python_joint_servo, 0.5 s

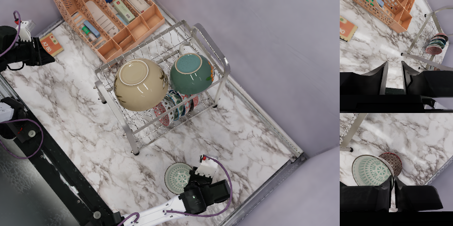R joints -21 100 95 -67 -31 -51, 360 -373 193, 41 40 -82, 59 -80 -9, 4. L joints 20 52 59 -50 19 -29, 250 324 241, 75 -5 -65, 41 -74 54, 35. Camera 222 -401 1592, 16 19 -97, 75 -66 0
right.servo_j([-0.374, 1.749, 1.650, -1.167, -0.535, -0.890])
right.gripper.move(0.004)
left.servo_j([0.353, 0.909, 1.023, -0.866, 0.327, -0.508])
left.gripper.move(0.035)

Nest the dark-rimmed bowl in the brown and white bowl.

right.servo_j([-0.389, 1.901, 1.725, -1.249, -0.536, -0.835])
right.gripper.move(0.000)
